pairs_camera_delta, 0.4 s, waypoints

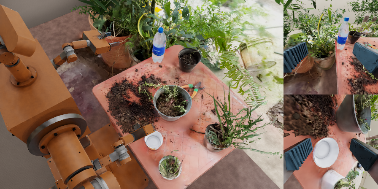R 24 196 1130, 43 -2 90, 79 -47 -39, 72. L -172 -333 1274, 76 -29 58, 59 69 -42, 88. Camera 1189, 0 -53 -85

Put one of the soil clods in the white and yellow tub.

R: position x=+0 y=-18 z=+29 rotation rx=-3.1 ry=-11.6 rz=+8.9 grip=-1 | L: position x=+0 y=+0 z=+0 rotation rx=+0.0 ry=+0.0 rz=+0.0
